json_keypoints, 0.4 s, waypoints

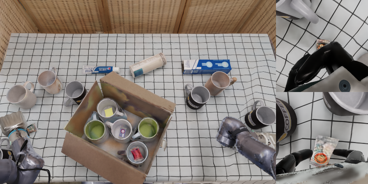R 325 -503 38, 8 4 -100, 9 -100 -3, 36, tips -1 95 118, -12 126 143, -22 76 95, -35 84 77, -53 81 72. L 373 459 40, -6 6 -100, 84 53 -2, 46, tips -3 87 123, 11 129 140, 20 79 90, 36 82 80, 49 81 62. Camera 220 -11 864, 37 0 -93, 2 -100 1
{"right": {"points": [315.2, -507.7, 157.8, 322.4, -475.3, 39.1, 327.4, -530.9, 37.4], "thumb": [-0.5, 94.6, 118.1], "index": [-12.3, 126.0, 142.8], "middle": [-22.2, 76.1, 95.0], "ring": [-35.0, 83.8, 76.6], "little": [-53.1, 80.9, 72.4]}, "left": {"points": [380.7, 450.9, 159.3, 401.0, 476.3, 39.1, 345.2, 441.0, 40.4], "thumb": [-3.5, 87.4, 123.1], "index": [11.0, 129.3, 139.5], "middle": [19.9, 79.1, 90.3], "ring": [35.8, 82.0, 79.6], "little": [48.6, 81.1, 61.8]}}

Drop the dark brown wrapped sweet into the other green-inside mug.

{"right": {"points": [316.6, -486.5, 221.2, 324.1, -457.3, 102.4, 328.5, -507.0, 101.0], "thumb": [-0.6, 94.3, 118.6], "index": [-12.3, 127.0, 142.9]}, "left": {"points": [380.6, 451.2, 159.3, 403.9, 478.2, 39.0, 342.3, 439.2, 40.5], "thumb": [-3.7, 88.3, 122.1], "index": [11.0, 129.2, 139.5], "middle": [19.9, 79.1, 90.2]}}
